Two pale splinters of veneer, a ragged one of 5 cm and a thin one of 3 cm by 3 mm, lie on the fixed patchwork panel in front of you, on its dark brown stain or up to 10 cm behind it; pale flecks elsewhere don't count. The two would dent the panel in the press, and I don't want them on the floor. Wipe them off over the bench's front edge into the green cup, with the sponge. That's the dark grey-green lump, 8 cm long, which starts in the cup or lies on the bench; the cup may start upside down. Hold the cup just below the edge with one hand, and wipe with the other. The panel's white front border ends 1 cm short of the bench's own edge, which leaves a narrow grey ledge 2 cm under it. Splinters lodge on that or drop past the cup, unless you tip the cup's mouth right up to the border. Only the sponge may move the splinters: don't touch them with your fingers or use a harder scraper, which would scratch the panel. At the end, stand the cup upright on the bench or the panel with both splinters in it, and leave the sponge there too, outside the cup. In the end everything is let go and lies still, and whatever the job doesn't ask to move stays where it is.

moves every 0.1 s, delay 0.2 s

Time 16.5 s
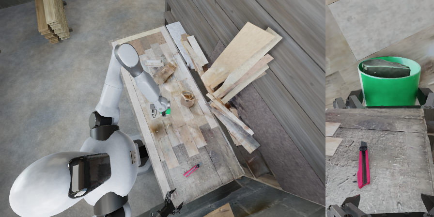C572 R535737172570558542551500414090e396695133 L508755324509599513500487599074e450614355

L500494494490500482490
L502493494490500481490
L502494495490499481490
L501495495491500482490
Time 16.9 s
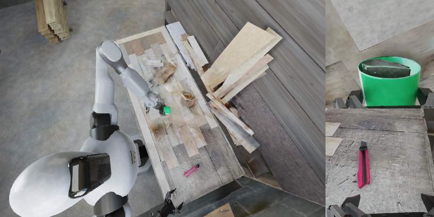C572 R535737172570558542551500414090e396695133 L510753324533594504499497600074e429620361

L500496499493501483490
L498497500495501483490
L497499501496501483490
L497501500496501484490
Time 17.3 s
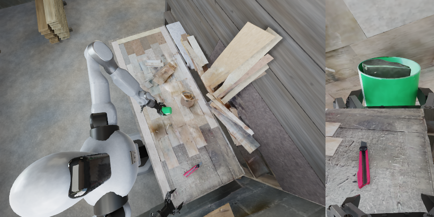C572 R535737172570558542551500414090e396695133 L513749322559581493500508600074e417622361

L497502500497501484490
L498502500497501484490
L497503501497501488490
L497503501498501491490
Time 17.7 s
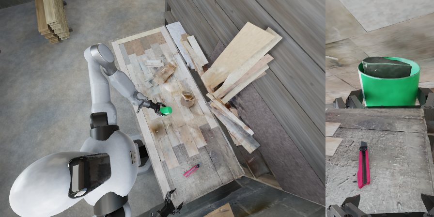C572 R535737172570558542551500414090e396695133 L514747321579560488506512599074e415627362

L499502501499500495490
L498503501
hold
hold
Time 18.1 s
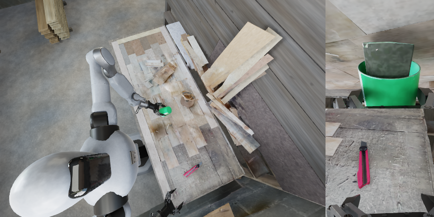C572 R535737172570558542551500414090e396695133 L514748321584553487508513599074e413632363

hold
L503499501500500503490
L507497501500500506490
L513493499500501507490
L514493498500501508490
L515494498500501508490
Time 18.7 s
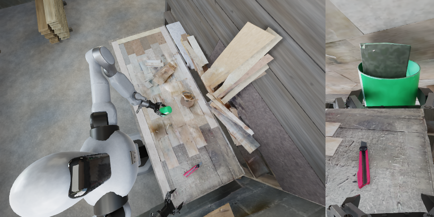C572 R535737172570558542551500414090e396695133 L514748322580559487506514599074e414630363

L515495497500501508490e494500499
L516496498500501508490e493506500
L517495498499500506490
L517496500499500506490
